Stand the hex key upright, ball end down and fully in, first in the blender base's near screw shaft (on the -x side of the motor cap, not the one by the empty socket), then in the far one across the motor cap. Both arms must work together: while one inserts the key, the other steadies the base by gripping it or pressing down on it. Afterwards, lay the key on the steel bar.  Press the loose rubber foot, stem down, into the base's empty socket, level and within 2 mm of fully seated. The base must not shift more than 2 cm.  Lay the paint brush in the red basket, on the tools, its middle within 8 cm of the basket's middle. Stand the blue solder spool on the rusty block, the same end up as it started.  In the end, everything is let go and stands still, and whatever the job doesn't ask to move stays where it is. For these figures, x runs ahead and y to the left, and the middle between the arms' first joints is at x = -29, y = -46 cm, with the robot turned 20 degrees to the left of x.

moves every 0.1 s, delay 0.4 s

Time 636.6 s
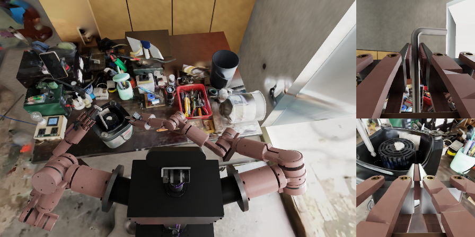C560 R430764407424551541547499588000e553726344 L404722395565461565570499429010e351742275

Re502498504
Re502498504
hold
hold
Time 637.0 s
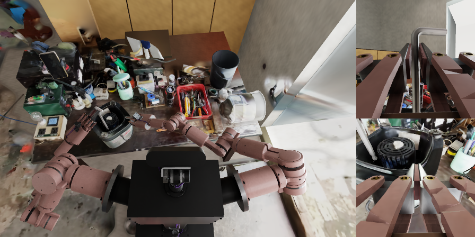C560 R430765407424550541548500588000e553726344 L404725395565461565570499429010e351743276

hold
hold
L500504500
L500508500
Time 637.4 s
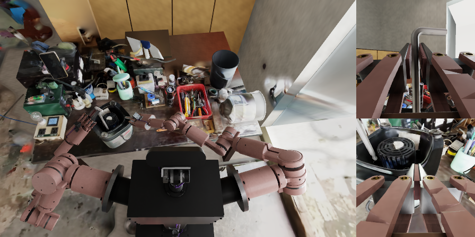C560 R430765407424550541547500588000e553726345 L404725395565461565570499429010e351743276

L499508500
L500507500
L500506500
L500506500
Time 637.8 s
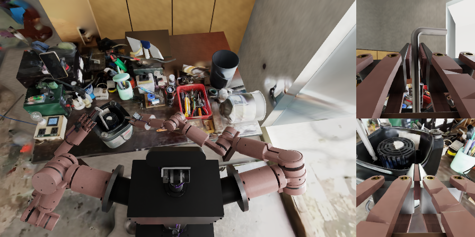C560 R430765407424550541547499588000e553726345 L404726395565461565570500429010e352743276

L500513500
L500519500
L500516501
L500511501
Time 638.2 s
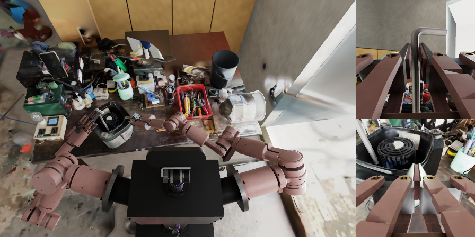C560 R430765407424550541547499588000e553726345 L404729395565461565570499429010e352744277

L500505500
hold
hold
hold
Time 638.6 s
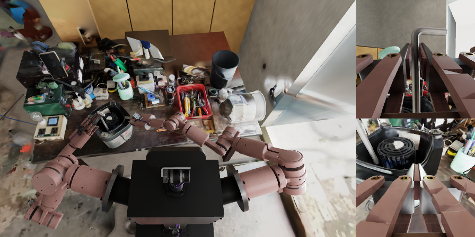C560 R430765407424550541547499588000e553726345 L404735395565461565570499429010e353746278

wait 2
L500486500
L500472500
L500465499
L500462498501500501490
L503464510
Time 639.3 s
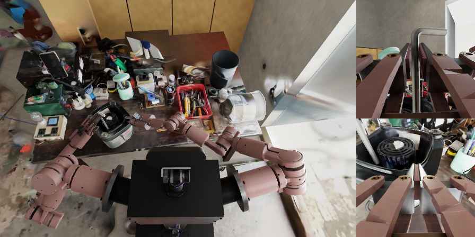C560 R430765407424550541547499588000e553726345 L404733395565461565571500429010e353745277

L504468524501500501490
L505481539
L506495552
L506501551
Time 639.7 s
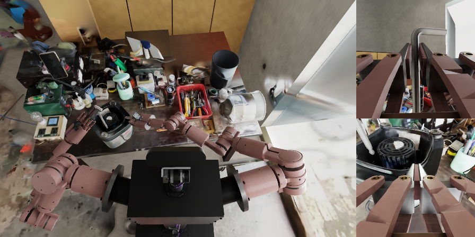C560 R430765407424550541547499588000e553726345 L404719397565462565571500429010e350743279

L506501547
L503515527
L501526507e503503508
L500525502e502502502
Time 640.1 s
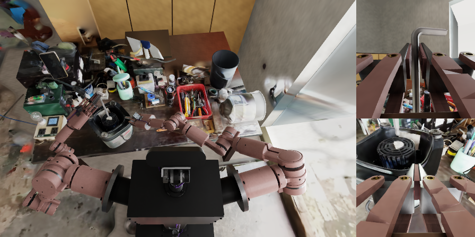C560 R430765407424550541547499588000e553726345 L406714416566461565571502429010e347745294

L501519501
L500509500
hold
hold
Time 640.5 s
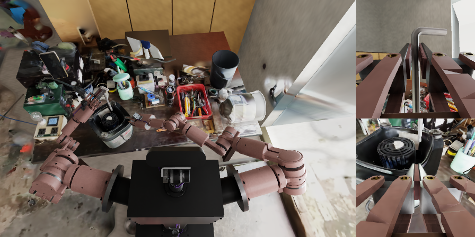C560 R430765407424550541547499588000e553726345 L407721423566461564570502429010e348748304

hold
L500502500
L499505500
L499506501
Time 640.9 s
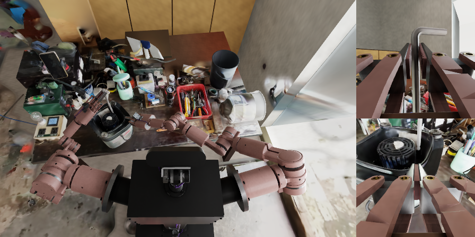C560 R430765407424550541547499588000e553726345 L407725423566461564570501429010e348748304

L500506501
L500507500
L500507500
L500512500
L500518500
